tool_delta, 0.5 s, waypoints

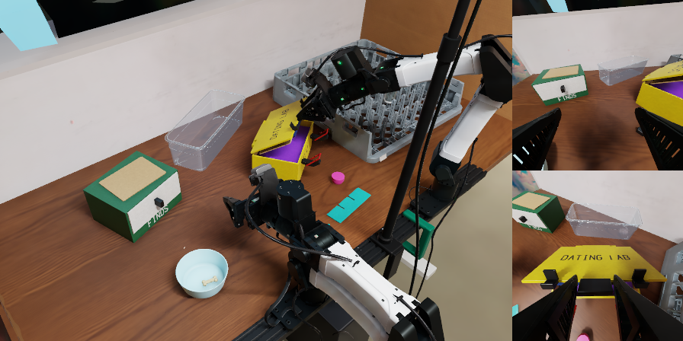R 130 680 1030, -77 59 24, 30 0 95, 45. L -29 722 750, -62 16 77, 78 6 62, 96. Camera 881, 0 66 75, 100 0 0

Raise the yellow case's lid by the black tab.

R598501529500504500497 L500500500
